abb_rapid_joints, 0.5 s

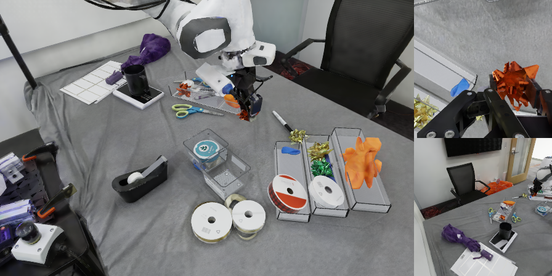R joints -17 44 -3 -86 -2 139 -9, 708 -260 130, 12 -11 -99, 19 98 -8, 39. Camera 269 -721 619, 40 62 -67, 81 -58 -6
MoveAbsJ [-17.2,44.1,-2.9,-85.9,-1.5,139.3,-8.8], vmax, fine, tool0;
g_MoveTo 38.8;

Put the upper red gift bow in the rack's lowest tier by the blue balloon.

MoveAbsJ [-21.9,51.6,-4.1,-74.6,0.4,138.2,-7.1], vmax, fine, tool0;
g_MoveTo 39.1;
